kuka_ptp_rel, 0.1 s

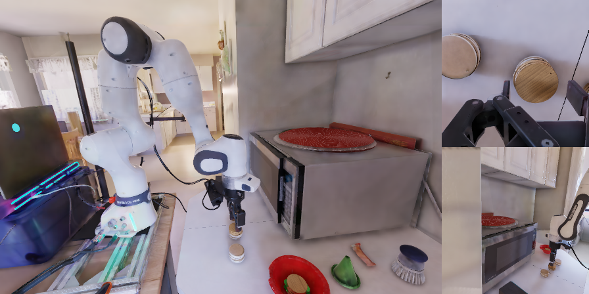R joints -34 11 20 -156 -15 166 -10, 389 -74 50, 0 1 -100, -21 98 1, 65. Camera 320 -645 523, 5 96 -28, 100 -6 -5

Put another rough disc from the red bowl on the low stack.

PTP_REL {A1 -0.54, A2 0.95, A3 -1.78, A4 2.59, A5 0.63, A6 -1.62, A7 2.22}
GRIP(65.3)
